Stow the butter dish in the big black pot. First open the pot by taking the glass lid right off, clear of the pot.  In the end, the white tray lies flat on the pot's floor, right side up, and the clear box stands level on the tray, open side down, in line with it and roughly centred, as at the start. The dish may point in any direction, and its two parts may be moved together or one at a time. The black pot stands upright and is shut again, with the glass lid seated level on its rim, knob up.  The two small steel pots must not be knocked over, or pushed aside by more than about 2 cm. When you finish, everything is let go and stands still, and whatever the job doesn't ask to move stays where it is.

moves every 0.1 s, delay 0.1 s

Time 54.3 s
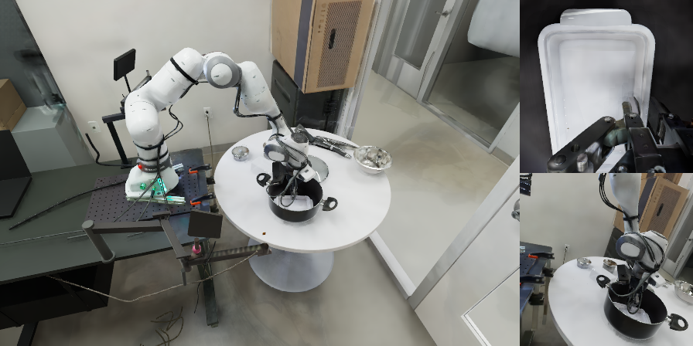C542 R543754484500600501503499600012e468603498

R499501500500500500519
R499501500500500500519
R501499499500500500511
R502495499
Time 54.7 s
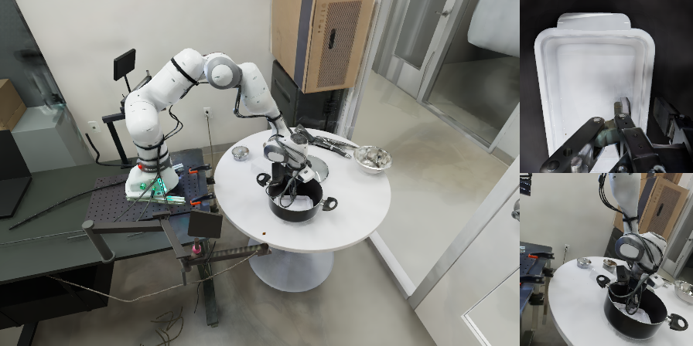C542 R542755484499600501502499600030e468604498

R502495498
R502495498
R502495499
R501495499
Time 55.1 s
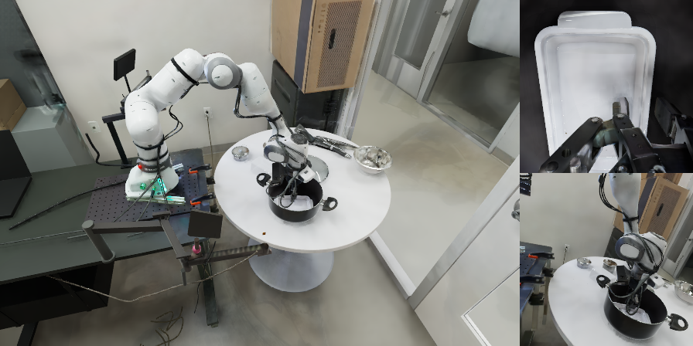C542 R542755484500600501503499600031e468604498

R500496500
R499496500
R499497500
R499490500
R499484500
R498472500
